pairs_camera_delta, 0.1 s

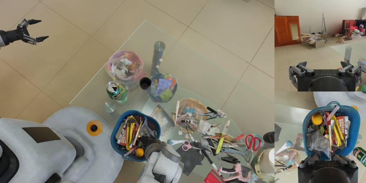R 47 186 839, -8 -12 99, -87 -48 -13, 27. L -463 -316 965, 85 -36 39, 48 84 -25, 102. Camera 1001, 0 -28 -96

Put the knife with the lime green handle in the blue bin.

R: position x=+29 y=-4 z=+2 rotation rx=-0.1 ry=+0.5 rz=-0.7 grip=+1
